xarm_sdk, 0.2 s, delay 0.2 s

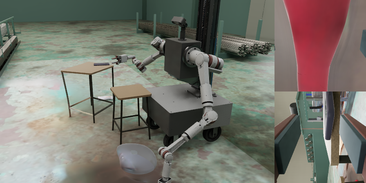R 346 -869 546, 90 43 -1, -1 0 -100, 39. L 528 776 80, 20 15 -97, -82 -52 -25, 78. Camera 983 1679 1142, -32 -88 -34, -94 34 0
right.set_servo_cartesian([345.9, -869.1, 546.0, -90.5, 0.0, -64.7])
right.set_gripper_position(421)
left.set_servo_cartesian([527.8, 775.6, 79.6, -165.4, 1.0, -57.2])
left.set_gripper_position(843)

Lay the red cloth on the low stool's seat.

right.set_servo_cartesian([346.2, -869.0, 545.9, -90.5, -0.1, -64.7])
right.set_gripper_position(435)
left.set_servo_cartesian([533.2, 778.0, 57.1, -165.4, 0.9, -57.2])
left.set_gripper_position(846)
